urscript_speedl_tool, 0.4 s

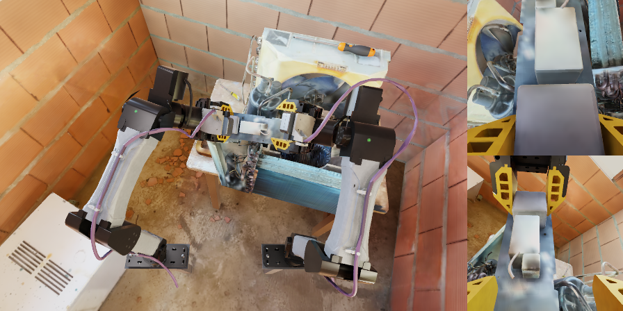R 112 493 349, -82 36 45, 15 -62 77, 65. L -11 539 382, 82 53 21, -14 54 -83, 45. Camera 916, 1 88 47, 100 -1 0

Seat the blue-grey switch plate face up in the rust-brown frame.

speedl(in_tool([-0.006, 0.005, 0.003, 0.01, 0.00, -0.01]), a=5) # right
rq_move(73) # right
speedl(in_tool([0.003, -0.001, -0.001, 0.00, 0.02, 0.01]), a=5) # left
rq_move(255) # left
